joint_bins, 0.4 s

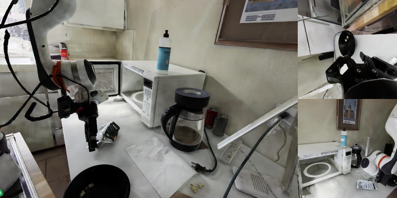R joints -8 8 17 -158 -54 118 71, 255 -103 100, -29 -73 -62, 14 61 -78, 44. Camera 59 -511 468, 71 60 -37, 67 -74 8

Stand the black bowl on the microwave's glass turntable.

128 128 128 128 127 128 130 129
